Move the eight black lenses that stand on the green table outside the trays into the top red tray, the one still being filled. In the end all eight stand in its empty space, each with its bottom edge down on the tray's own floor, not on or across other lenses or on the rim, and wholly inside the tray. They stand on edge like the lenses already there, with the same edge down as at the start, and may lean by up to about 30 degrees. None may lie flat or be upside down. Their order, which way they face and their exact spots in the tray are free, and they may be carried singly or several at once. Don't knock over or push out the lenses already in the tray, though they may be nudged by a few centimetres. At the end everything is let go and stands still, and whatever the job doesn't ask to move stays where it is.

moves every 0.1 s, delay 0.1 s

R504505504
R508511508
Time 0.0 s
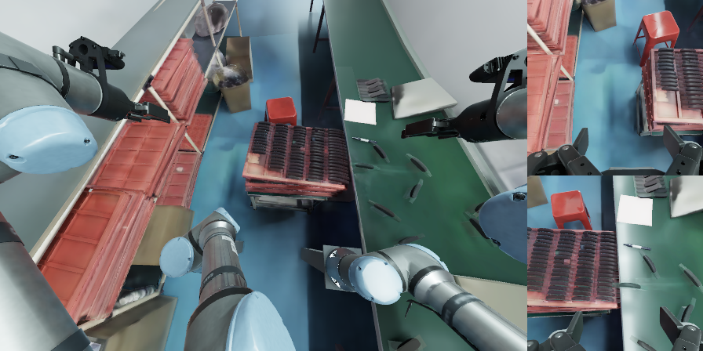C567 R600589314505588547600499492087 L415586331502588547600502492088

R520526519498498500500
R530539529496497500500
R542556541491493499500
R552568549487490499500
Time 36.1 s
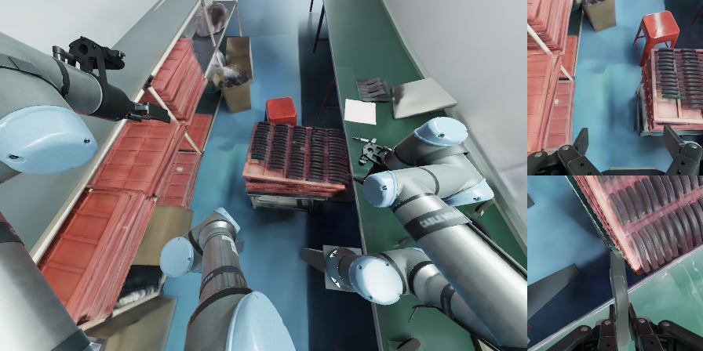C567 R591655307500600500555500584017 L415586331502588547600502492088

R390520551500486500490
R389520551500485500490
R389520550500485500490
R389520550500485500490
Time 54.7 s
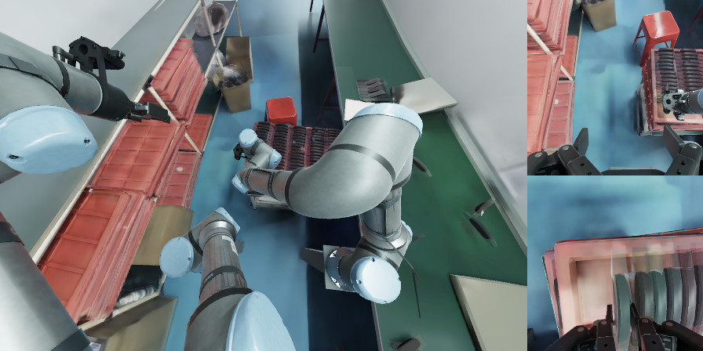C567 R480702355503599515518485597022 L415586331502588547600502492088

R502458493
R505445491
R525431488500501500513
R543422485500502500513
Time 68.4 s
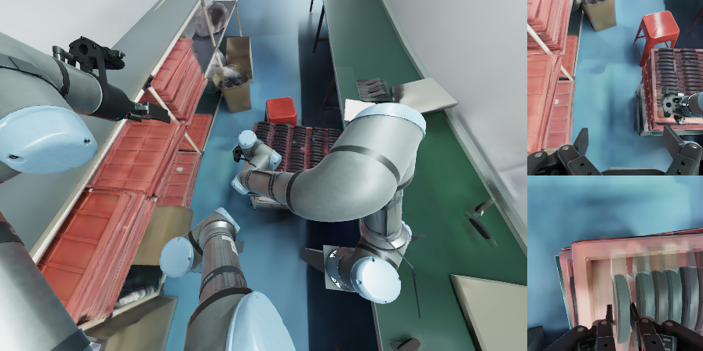C567 R479703350502599511518489598022 L415586331502588547600502492088

R501460494
R504447492
R520433484500499500513
R535424477500499500513
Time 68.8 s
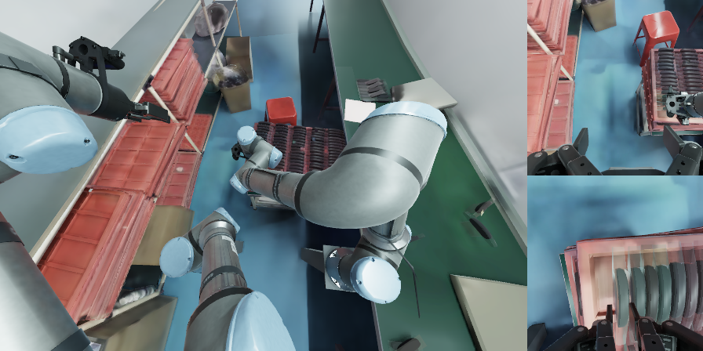C567 R480693349502599511518489598022 L415586331502588547600502492088

R558428469500498500513
R576435463499497500513
R591449460499495500500
R600461457499494500500
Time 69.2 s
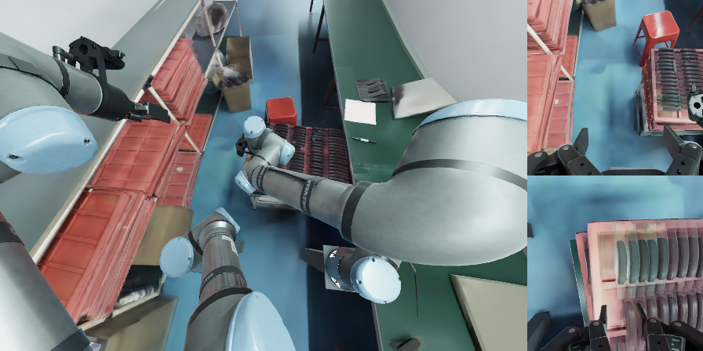C567 R494676342502599511516489598035 L415586331502588547600502492088

R605472456498493500500
R608479456498492500500
R610484456498491500500
R611486455498491500500
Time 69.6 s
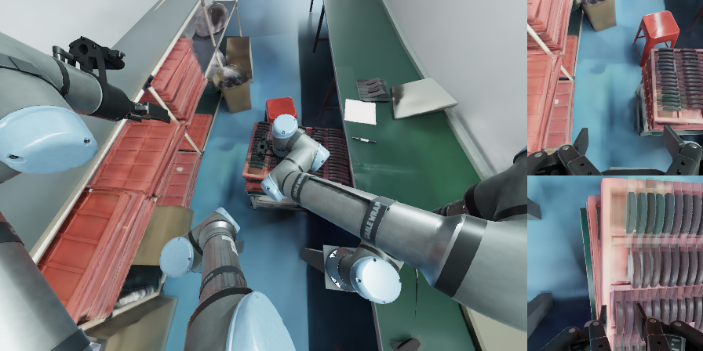C567 R519669332501600509510491599035 L415586331502588547600502492088

R611487455498490500500
R611488455498489500500
R611488455497489500500
R611488455497488500500
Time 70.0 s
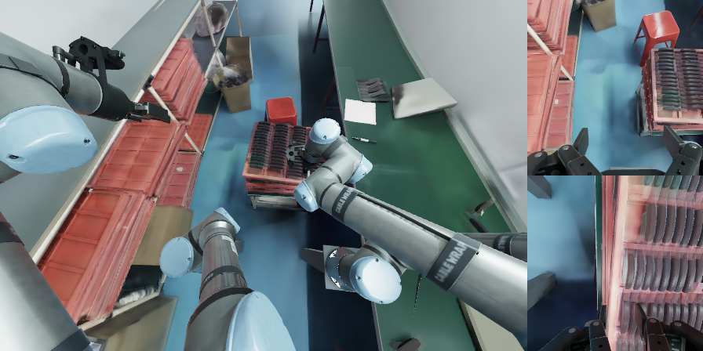C567 R547665322501600508502492600035 L415586331502588547600502492088

R611488454497488500500
R610488454497488500500
R609488452497488500500
R608488450497488499500
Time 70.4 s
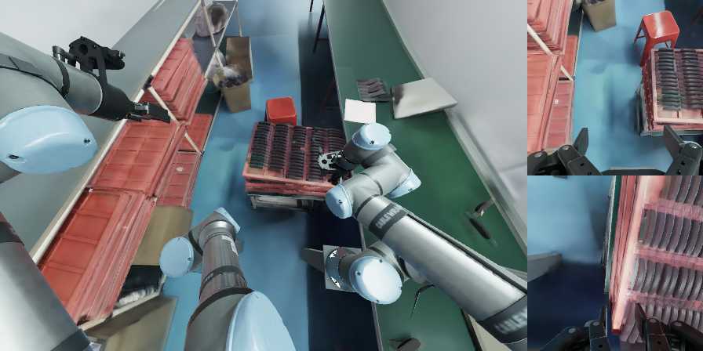C567 R574662312500600505492495600035 L415586331502588547600502492088

R606488446498488499500
R604488442498488500500
R601488436498489500500
R598488431498490500500
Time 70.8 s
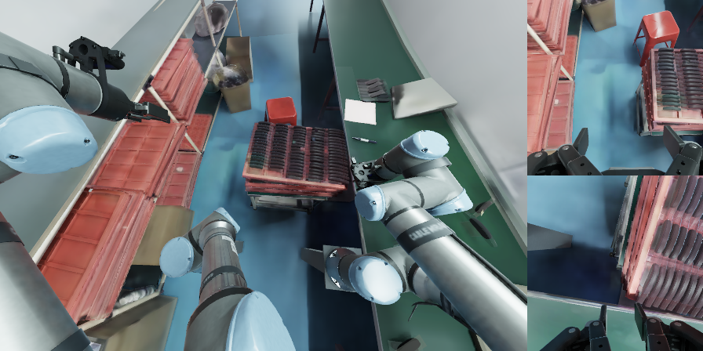C567 R600659300500600503482497598035 L415586331502588547600502492088

R591488423498491500500
R586488417498491500500
R575489409498492500500
R567490402498493500500
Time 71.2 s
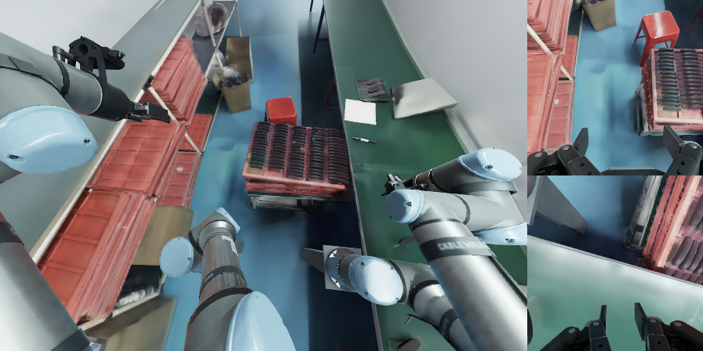C567 R623656282500600502474498597035 L415586331502588547600502492088

R557498402499495500500
R549505403499496500500
R538518418
R528529434
